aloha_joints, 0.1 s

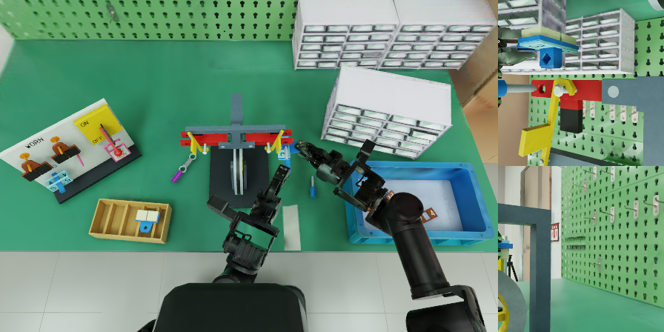R joints -21 -37 23 -74 -126 44 8, 561 -150 223, 60 80 0, 0 0 -100, 5. L joints 2 3 -47 -111 84 -21 19, 461 -97 274, 91 -42 1, -1 0 100, 14. Camera 138 -19 990, 43 1 -90, 2 -100 0
[0.039, 0.046, -0.817, -1.938, 1.462, -0.367, 0.335, 0.14, -0.360, -0.646, 0.402, -1.300, -2.202, 0.771, 0.132, 0.05]

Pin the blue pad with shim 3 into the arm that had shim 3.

[0.039, 0.046, -0.817, -1.937, 1.462, -0.367, 0.335, 0.00, -0.359, -0.654, 0.392, -1.322, -2.213, 0.762, 0.111, 0.00]
